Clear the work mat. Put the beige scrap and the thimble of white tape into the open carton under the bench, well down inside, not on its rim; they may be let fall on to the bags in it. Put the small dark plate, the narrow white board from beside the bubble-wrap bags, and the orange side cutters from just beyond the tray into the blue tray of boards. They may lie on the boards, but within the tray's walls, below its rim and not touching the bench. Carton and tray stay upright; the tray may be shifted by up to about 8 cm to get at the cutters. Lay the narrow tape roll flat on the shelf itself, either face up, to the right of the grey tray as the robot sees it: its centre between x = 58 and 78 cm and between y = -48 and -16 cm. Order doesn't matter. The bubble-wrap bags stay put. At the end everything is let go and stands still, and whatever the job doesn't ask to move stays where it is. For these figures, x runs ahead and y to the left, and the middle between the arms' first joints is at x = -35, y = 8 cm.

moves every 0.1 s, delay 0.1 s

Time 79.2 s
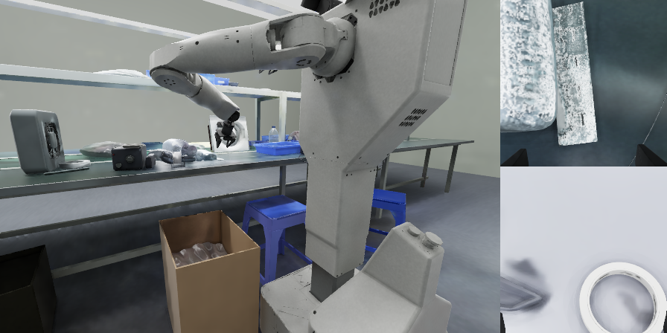C512 R528405678453555569583500556089e620418566 L460534552469585543586506551059e435462432

hold
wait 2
L499515503502500501500
L498529506503500502500
L499529503e506530499
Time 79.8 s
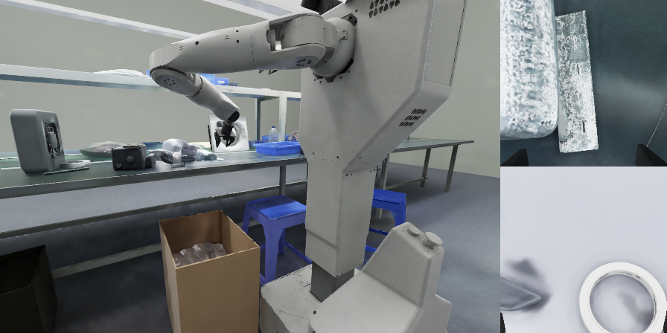C512 R528405678453555569583500556089e620418566 L459534553467583545585505553059e435463432

L504532498500500500500e507534497
L503532499e507532496
L501532497
L503526496
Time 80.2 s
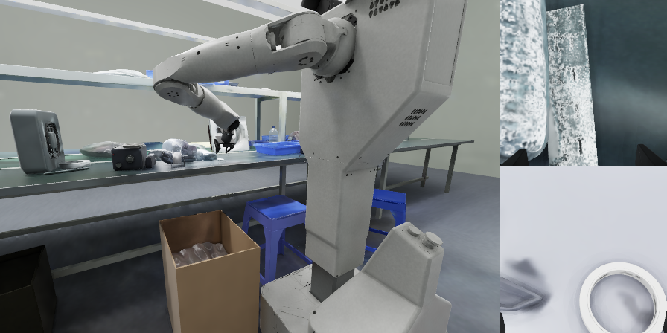C512 R528405678453555569583500556089e620418566 L458544555465581547585505553059e437472432

L504518497
L503518497e504514498
L503520497e504515498
L504525494
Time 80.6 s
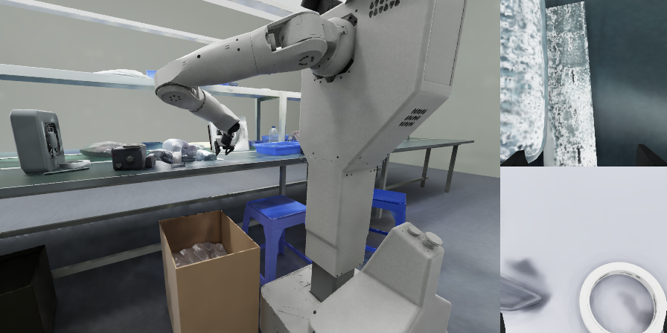C512 R528405678453555569583500556089e620418566 L458546556464580548584505554060e438475432

L505523493497501499460
L505521493497501498460
L504519492497501499467
L503506497499501499487
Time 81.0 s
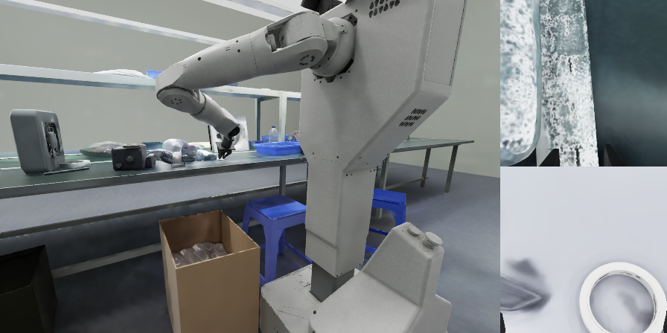C512 R528405678453555569583500556089e620418566 L458550555464581547584506553019e439477432

L505506498
L506506498
L505506498
L505505498
L505498498
L506492499
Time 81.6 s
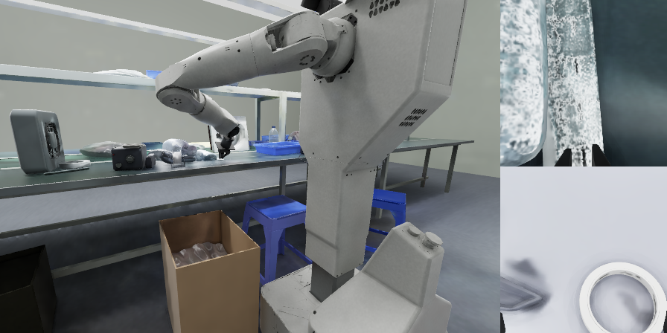C512 R528405678453555569583500556089e620418566 L457550554464581547584507553011e439477432

L507475500
L504459503
L498458507502499502500
L490460510503498504500
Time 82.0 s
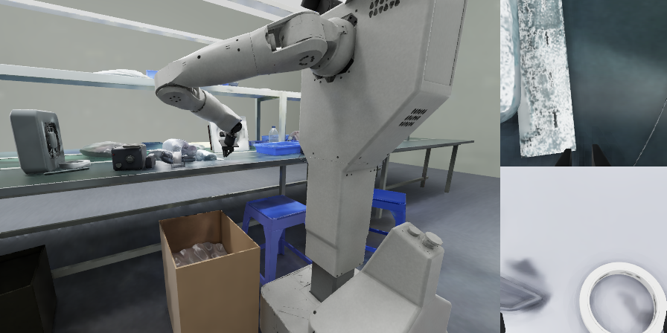C512 R528405678453555569583500556089e620418566 L464543554470584545586504551011e438473433

L489474507503498504500
L492483505503499503500
L494491502
L493494501
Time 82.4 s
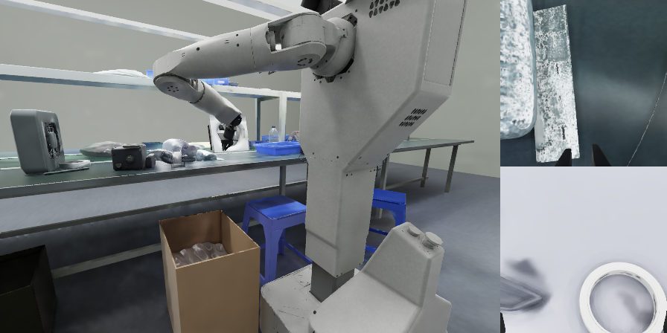C512 R528405678453555569583500556089e620418566 L462538555468583546586505551011e436467434

L493493501
L493493501
L496495502
L497496501
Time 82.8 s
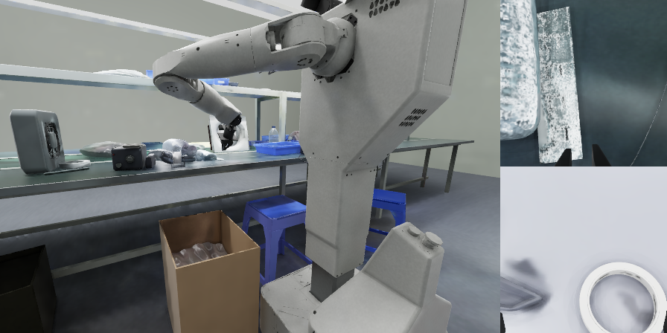C512 R528405678453555569583500556089e620418566 L462538555467582546585505552011e436467434

L498497501
L499498501
L499498501
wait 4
L490502511495500499500
L481504522491501498500
